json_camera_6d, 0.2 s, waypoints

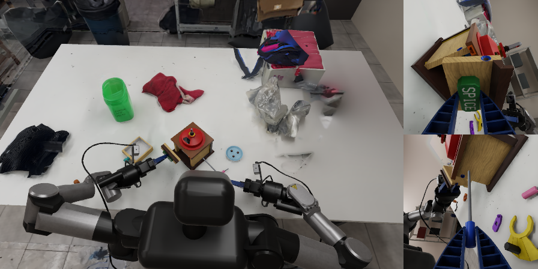R 110 208 1009, -92 -20 34, 27 32 91, 14. L -167 106 1064, 80 -40 44, 33 -32 -89, 28. Camera 1051, 0 -55 -83
{"right": {"position": [0.110, 0.208, 1.009], "rotation": [0.286, -0.928, 0.238, 0.274, 0.317, 0.908], "gripper": 0.014}, "left": {"position": [-0.167, 0.106, 1.064], "rotation": [-0.495, -0.860, 0.125, 0.329, -0.319, -0.889], "gripper": 0.028}}

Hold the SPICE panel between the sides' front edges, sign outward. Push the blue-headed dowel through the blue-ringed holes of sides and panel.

{"right": {"position": [0.103, 0.211, 1.006], "rotation": [0.277, -0.925, 0.260, 0.253, 0.331, 0.909], "gripper": 0.000}, "left": {"position": [-0.161, 0.112, 1.069], "rotation": [-0.520, -0.830, 0.203, 0.261, -0.380, -0.887], "gripper": 0.000}}
